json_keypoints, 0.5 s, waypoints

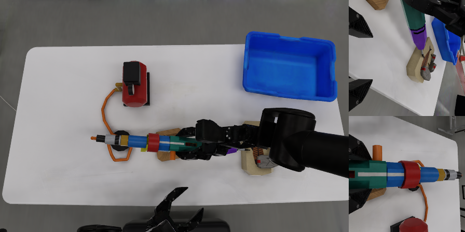R 417 -11 99, 3 72 -69, 100 -4 0, 46. L 253 -53 62, 52 -69 -50, -79 -61 0, 71. Camera 302 -1 849, 27 1 -96, 0 -100 -1
{"right": {"points": [413.4, -98.1, 182.2, 384.1, -10.0, 99.3, 449.9, -12.9, 99.2]}, "left": {"points": [189.9, 28.9, 122.1, 216.6, -81.2, 61.7, 288.9, -25.8, 61.4]}}

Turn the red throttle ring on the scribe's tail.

{"right": {"points": [375.8, -111.1, 181.4, 351.3, -23.3, 98.7, 406.3, -25.7, 98.2]}, "left": {"points": [189.9, 29.0, 122.0, 216.4, -81.2, 61.7, 289.1, -25.6, 61.3]}}
